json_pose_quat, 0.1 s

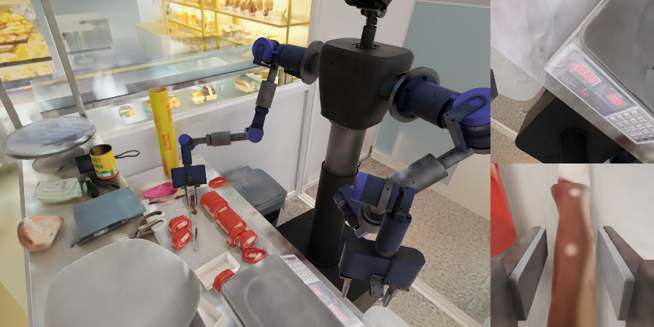R 524 -334 27, 28 71 -64, 93 -36 0, 30. L 417 476 265, 3 0 -100, 68 -74 2, 90. Camera 897 658 948, -46 -68 -56, -83 56 0
{"right": {"position": [0.524, -0.334, 0.027], "rotation": [0.238, -0.749, -0.511, -0.348], "gripper": 0.030}, "left": {"position": [0.417, 0.476, 0.265], "rotation": [0.006, 0.931, 0.364, 0.012], "gripper": 0.090}}

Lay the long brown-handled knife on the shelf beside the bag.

{"right": {"position": [0.519, -0.333, 0.041], "rotation": [0.239, -0.749, -0.510, -0.348], "gripper": 0.000}, "left": {"rotation": [0.005, 0.932, 0.363, 0.013]}}
